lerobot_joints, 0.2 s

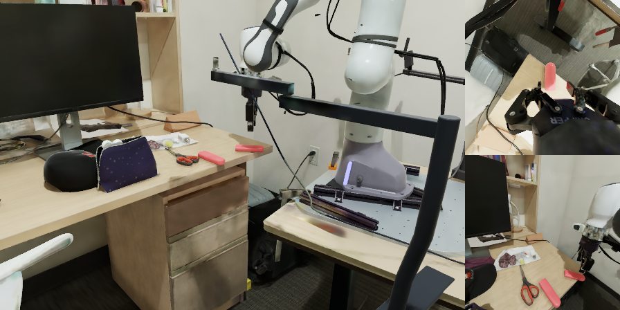R joints 7 -3 -11 -153 -2 150 -28, 415 -27 94, 0 -2 -100, -46 89 -1, 68. Camera -342 1090 481, 57 -75 -35, -80 -60 0
{"j1.pos": 7.4, "j2.pos": -3.5, "j3.pos": -11.1, "j4.pos": -153.2, "j5.pos": -2.5, "j6.pos": 149.9, "j7.pos": -27.9, "grip.pos": 77}

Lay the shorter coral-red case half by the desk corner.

{"j1.pos": 7.7, "j2.pos": -1.0, "j3.pos": -11.1, "j4.pos": -152.5, "j5.pos": 0.6, "j6.pos": 152.1, "j7.pos": -31.2, "grip.pos": 77}
